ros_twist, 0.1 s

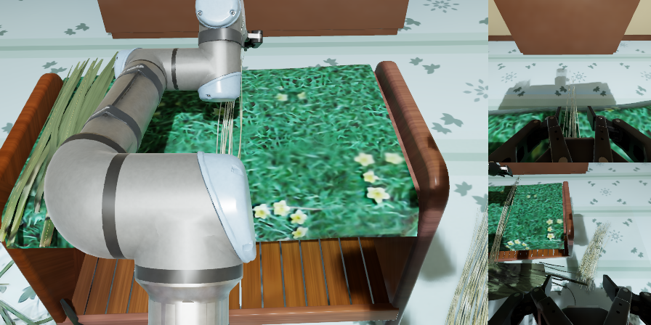R 378 -293 244, 48 1 -88, 0 -100 -1, 87. L 969 115 82, 73 0 -68, 0 -100 0, 50. Camera -15 8 662, 71 7 -70, 6 -100 -5

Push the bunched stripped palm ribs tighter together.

right_twist: {linear: {x: 0.000, y: 0.000, z: 0.000}, angular: {x: 0.00, y: 0.00, z: 0.00}}
right_gripper: {position: 0.088}
left_twist: {linear: {x: -0.295, y: -0.016, z: 0.196}, angular: {x: 0.00, y: 0.13, z: 0.02}}
left_gripper: {position: 0.050}
